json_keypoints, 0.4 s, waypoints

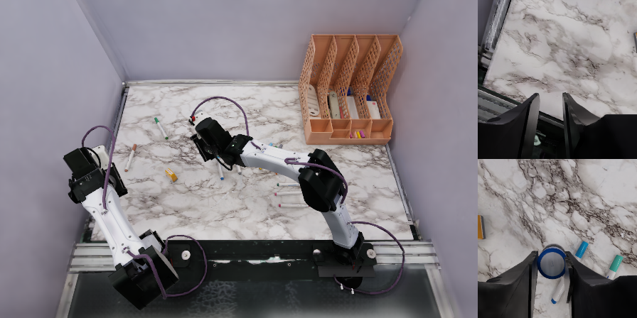R 348 160 119, 58 51 -63, 65 -76 0, 27. L 167 423 153, 45 22 -87, 45 -89 0, 25. Camera -160 44 959, 48 -1 -88, -1 -100 0
{"right": {"points": [277.4, 99.2, 195.1, 332.2, 177.6, 118.9, 362.9, 142.1, 118.9]}, "left": {"points": [113.2, 396.3, 256.4, 177.3, 402.8, 152.7, 157.0, 443.2, 152.5]}}

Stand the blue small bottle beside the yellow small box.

{"right": {"points": [238.0, 165.2, 160.0, 285.5, 245.8, 83.1, 310.4, 224.7, 83.2]}, "left": {"points": [113.1, 396.2, 256.3, 177.3, 402.4, 152.5, 156.7, 443.4, 152.4]}}
